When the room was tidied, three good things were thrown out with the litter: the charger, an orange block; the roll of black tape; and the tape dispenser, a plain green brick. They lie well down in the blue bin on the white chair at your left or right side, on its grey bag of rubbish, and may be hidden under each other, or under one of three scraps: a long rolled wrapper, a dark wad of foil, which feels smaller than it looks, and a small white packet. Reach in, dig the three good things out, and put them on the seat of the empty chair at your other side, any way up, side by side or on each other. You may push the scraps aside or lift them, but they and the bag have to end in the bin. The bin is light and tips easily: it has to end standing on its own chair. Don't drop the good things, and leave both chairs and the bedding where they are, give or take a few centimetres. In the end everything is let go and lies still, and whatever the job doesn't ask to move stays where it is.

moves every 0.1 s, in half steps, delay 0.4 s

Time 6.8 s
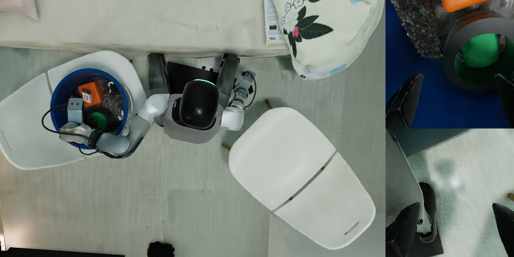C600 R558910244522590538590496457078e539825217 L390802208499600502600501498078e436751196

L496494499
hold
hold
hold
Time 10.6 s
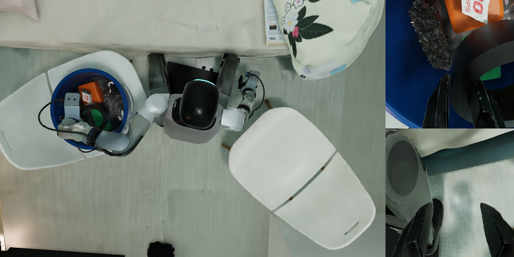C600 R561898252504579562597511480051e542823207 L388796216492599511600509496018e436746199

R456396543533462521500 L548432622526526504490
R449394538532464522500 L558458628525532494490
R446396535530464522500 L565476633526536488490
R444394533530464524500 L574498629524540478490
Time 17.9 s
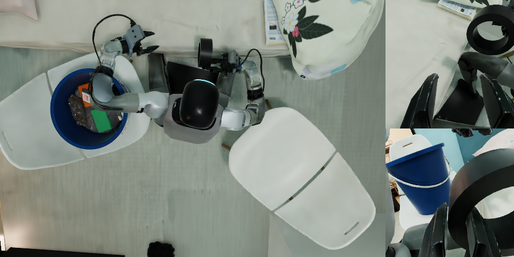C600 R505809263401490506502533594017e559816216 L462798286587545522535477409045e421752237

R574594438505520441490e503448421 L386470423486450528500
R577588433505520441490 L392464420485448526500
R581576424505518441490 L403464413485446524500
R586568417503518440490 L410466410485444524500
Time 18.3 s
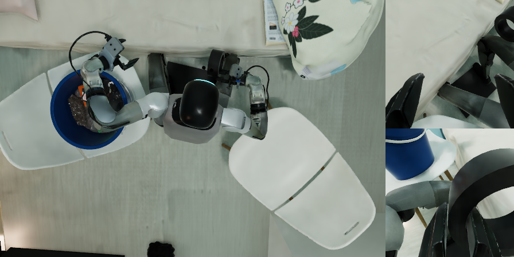C600 R516832253406525521529529591017e560810199 L437793276567562542562486423077e426744220

R585552405501516442490 L419482403480444519500
R585542397499514443490 L426498400476446514500e537492473
R575524387496510448490 L435524392473446508500e525502476
R567512378495508450490 L439544385468444505500
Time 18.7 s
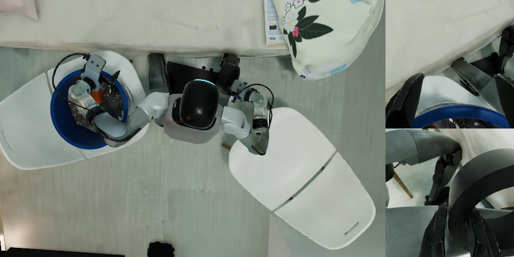C600 R527846241420551532546518587017e559802186 L421786264544572554581493442077e435739210

R553496369490506457490 L448564376466444502500
R545486365487506460490 L455572373463446500500
R536482361482506465490 L464574369463448500500
R533484357477508470490 L473574369463450500500
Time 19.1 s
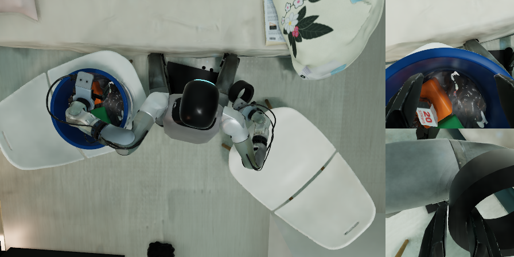C600 R541854220447576538559501581017e551789173 L408785246518581555596497473077e442738204

R528492350472510476490 L483566377467454499500
R523498345466514477490 L489556388469460501500
R515506339463516482490 L493542405474468502500
R510508334460518484490 L497532421476474501500
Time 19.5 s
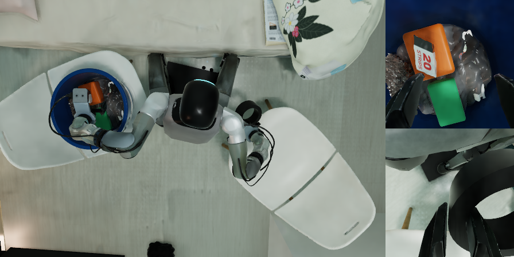C600 R548852198468588535563492577017e542778167 L401798227504590543600495503077e443740200

R503512341459518489490 L498516445482482500500
R498512353461516490490 L500502463488490501500
R494510374465514491490 L499496476490494502500
R491504385468514495490 L499496478492494502500
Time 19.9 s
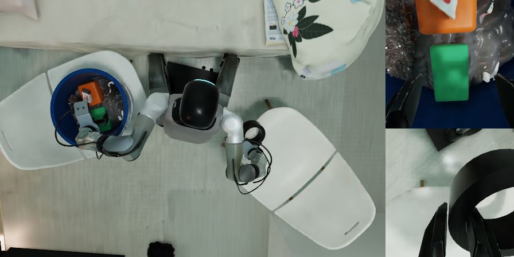C600 R552852179482595526568493573017e536775166 L400807214497594533598495521077e443743198

R490514418475510497490 L500496480492496502500
R489526441482506500490 L500496482492496500500
R490516455486502501490 L498494484494496501500
R488498456484502504490 L498496490
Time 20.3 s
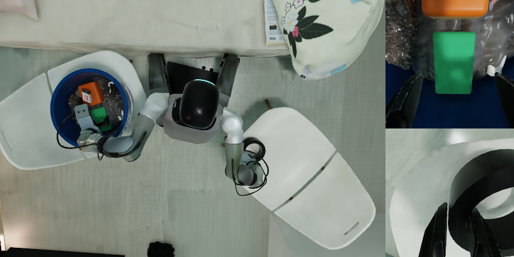C600 R554857159491599511574500567017e536779166 L400809209496596528596496527077e443743197

R488484458486500503490 L499498494
R490484463488500503490
R490484463486500503490
R490484465486502503490
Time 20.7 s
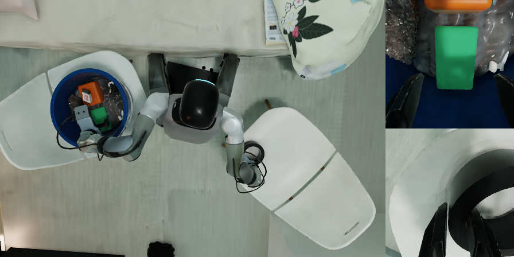C600 R554863153493600507577501564017e538784167 L399809208495596526596497528077e443743198

R494488473490502502490
R496492484
R495496489
R497498495
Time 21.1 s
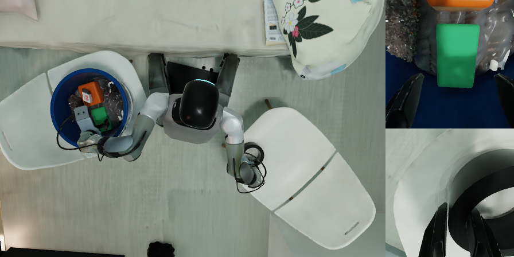C600 R553862152493600505577502564017e538784167 L399809207495597525596498529077e443743198

R499498496
hold
hold
hold
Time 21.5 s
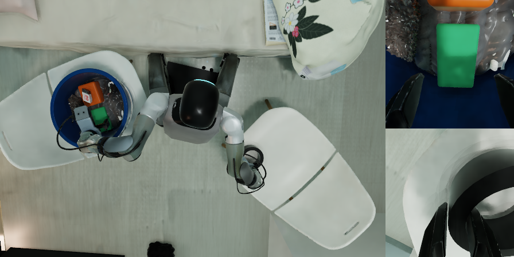C600 R553861149492600501577505564017e538783167 L399809207495597525596498529077e443743198

hold
R500506500 L497518507508500500500
R500512500 L496536511517502502500
R500516500 L494546518517502502500
R501518504 L493546516513502503500
R501514504 L495544515506502501500
R503510503 L497540515
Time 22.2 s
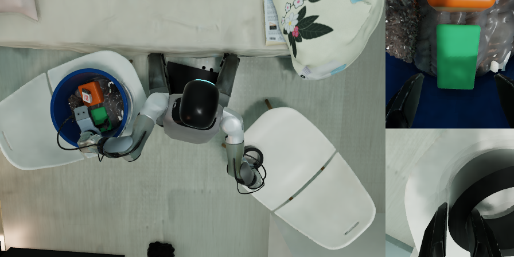C600 R552861148492600501577506563017e538783167 L399811208495596528596497529077e442744197

R501510504500498500531 L497536515
R501510504500500500531 L498536517
R502508508502500500524 L501532514
R500508508502500500505 L501526512
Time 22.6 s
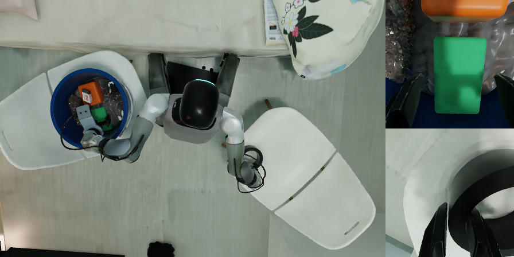C600 R552863148492600501577506563017e539785167 L398819210494593535596496528077e440750194

R500506508 L502516510
R501504506 L502510508
R501492504 L502506508502500500460
R502482502 L504504507502502500460
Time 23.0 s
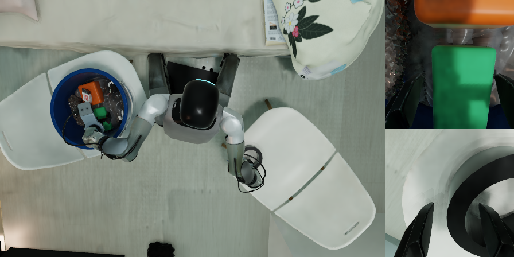C600 R553863148492600500577506564047e539785167 L397825212493594535596496528077e438753193

R505460503 L504502507502502500460
R504444501 L504502507502502500460
R507436505 L504502507502502500460
R508438508 L503502505502502500460
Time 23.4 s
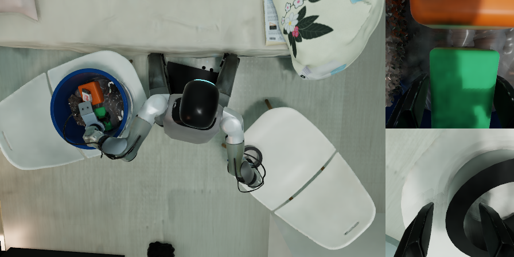C600 R552863148492600500577506564047e538784167 L397826213493594534596496529062e437754193

R508450508 L503500505
R508462508 L501500506
R505480505 L501500504
R505490503
